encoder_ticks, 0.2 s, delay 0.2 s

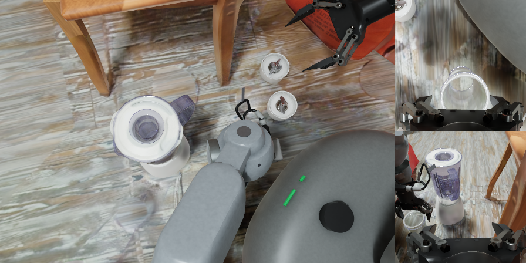R joints 36 0 -97 122 57 -12 -18, 381 -184 390, 43 64 -64, 83 -56 0, 96. L joints -5 -62 80 -96 9 36 58, 332 51 163, -1 0 -100, -77 64 0, 96. Camera 345 157 1007, 12 -15 -98, -77 -64 0
2455,2045,945,3437,2702,1913,1847,96,1990,1342,2953,955,2149,2455,2713,96

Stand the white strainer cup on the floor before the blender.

2455,2045,945,3437,2702,1913,1847,97,1967,1352,2948,925,2144,2468,2731,97
